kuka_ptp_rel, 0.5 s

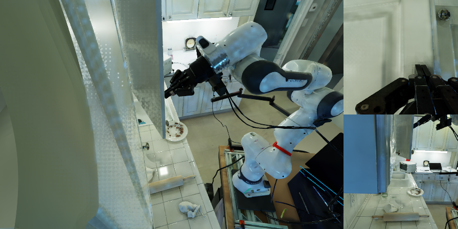R joints 32 -47 -20 -122 -7 136 -10, 476 42 675, 80 30 -52, -36 93 -2, 0. Camera 419 492 1012, 6 -72 -69, -100 -9 0

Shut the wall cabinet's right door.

PTP_REL {A1 0.60, A2 7.35, A3 0.00, A4 4.10, A5 1.16, A6 3.22, A7 1.36}
GRIP(0.0)
